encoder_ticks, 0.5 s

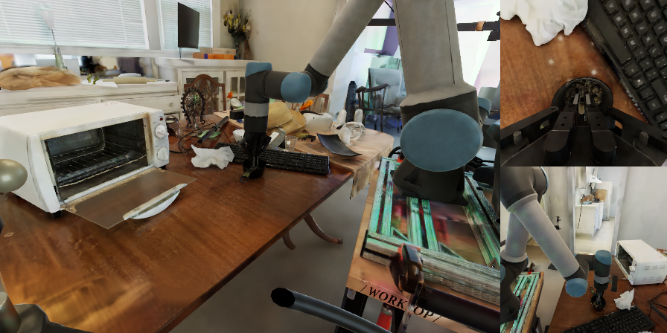R joints -205 -67 127 -150 -90 10, 475 -74 49, 0 0 -100, -57 -82 1, 7. Camera 287 674 374, 23 -88 -41, -96 -28 4
-283,1284,3494,341,1021,2163,7

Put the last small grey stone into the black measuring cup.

-284,1286,3498,339,1021,2163,0
